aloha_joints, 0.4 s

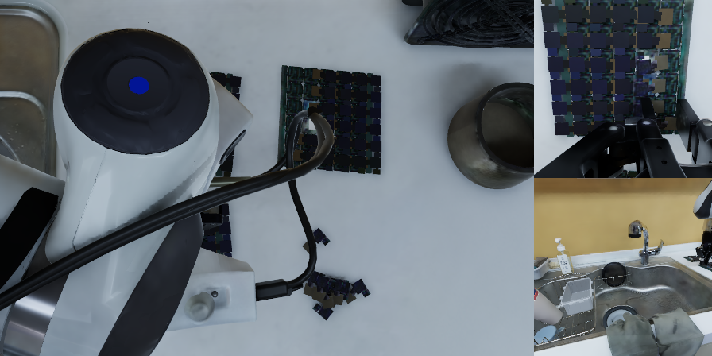R joints -9 20 -9 -115 7 134 -26, 563 -178 24, -3 4 -100, -5 100 4, 22. Camera 453 -208 699, 23 -13 -97, -3 -99 12
[-0.156, 0.355, -0.164, -2.013, 0.122, 2.332, -0.457, 0.25]

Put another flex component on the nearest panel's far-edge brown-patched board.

[-0.152, 0.347, -0.169, -2.016, 0.098, 2.366, -0.453, 0.02]
